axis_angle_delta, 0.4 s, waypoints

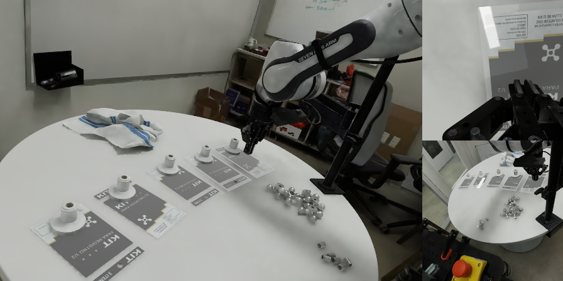R 665 -335 34, 2 -3 -100, 24 97 -2, 9. Camera 380 460 403, 43 -81 -41, -80 -55 25

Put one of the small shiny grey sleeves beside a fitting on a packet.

position: -0.2 1.2 -1.2; rotation: 0.81 0.59 -0.02 2.1; gripper: 0.0
